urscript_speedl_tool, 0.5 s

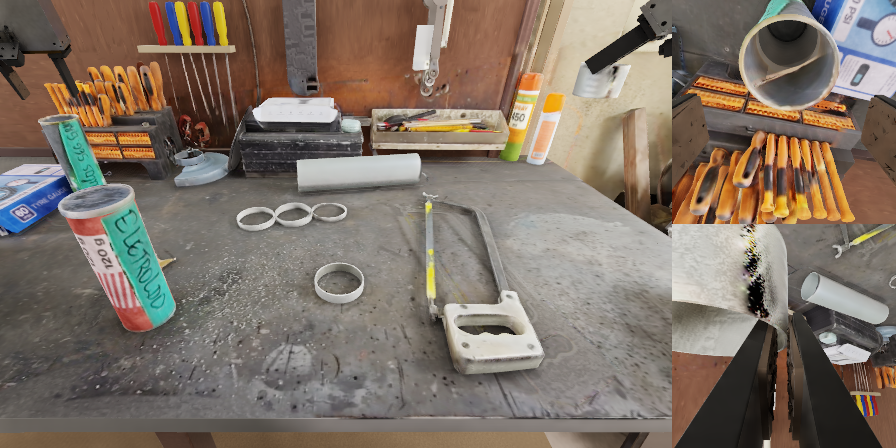R 428 49 580, -43 70 56, -79 1 -62, 4. L -565 106 672, -6 96 29, -97 0 -23, 78. Base. Head 0 32. Camera 342, 0 53 85, 100 0 0

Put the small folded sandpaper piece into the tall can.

speedl(in_tool([0.000, 0.000, 0.000, 0.00, 0.00, 0.00]), a=5) # right
rq_move(255) # right
speedl(in_tool([-0.005, 0.007, 0.000, -0.01, 0.00, -0.36]), a=5) # left
rq_move(1) # left
set_base([0.000, 0.000, 0.000])
set_head([0.00, 0.00])
